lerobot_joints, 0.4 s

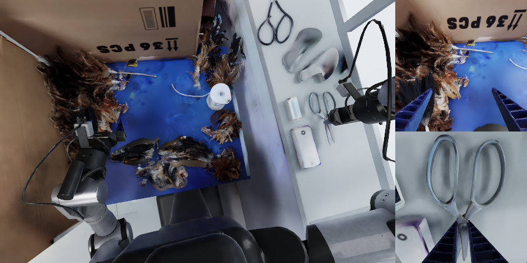R joints -65 -105 67 -66 -110 87 -109, 274 -599 244, 0 0 -100, -1 -100 0, 19. L joints -8 8 8 -139 16 83 93, 439 213 194, 81 -15 -56, -16 -99 2, 103. Camera 283 -43 919, 7 -10 -99, -20 -98 8
{"right_j1.pos": -64.7, "right_j2.pos": -104.7, "right_j3.pos": 66.9, "right_j4.pos": -65.7, "right_j5.pos": -110.2, "right_j6.pos": 86.7, "right_j7.pos": -109.1, "right_grip.pos": 18, "left_j1.pos": -8.1, "left_j2.pos": 8.0, "left_j3.pos": 8.1, "left_j4.pos": -138.6, "left_j5.pos": 16.1, "left_j6.pos": 83.4, "left_j7.pos": 92.6, "left_grip.pos": 100}

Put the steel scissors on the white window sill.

{"right_j1.pos": -63.7, "right_j2.pos": -104.3, "right_j3.pos": 67.6, "right_j4.pos": -65.9, "right_j5.pos": -110.7, "right_j6.pos": 85.0, "right_j7.pos": -109.3, "right_grip.pos": 0, "left_j1.pos": -8.1, "left_j2.pos": 8.0, "left_j3.pos": 8.1, "left_j4.pos": -138.6, "left_j5.pos": 16.1, "left_j6.pos": 83.4, "left_j7.pos": 92.6, "left_grip.pos": 100}
